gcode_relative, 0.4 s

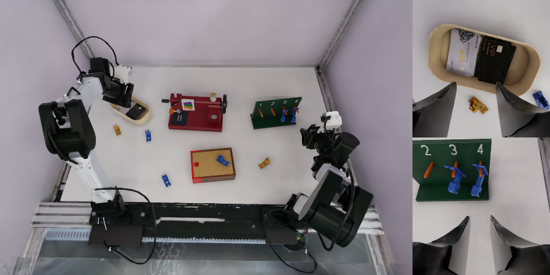R 305 -391 116, 96 13 -25, 14 -99 0, 24. L 449 358 94, 50 -10 -86, -32 -94 -8, 54. Camera -147 -22 874, 48 2 -88, 2 -100 -1

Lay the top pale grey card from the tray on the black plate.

T1 G91 G1 X0.0 Y0.0 Z0.0 A0.0 B0.0 C0.0 S23.5
T2 G91 G1 X16.6 Y12.2 Z-3.6 A0.5 B4.2 C-3.4 S54.4
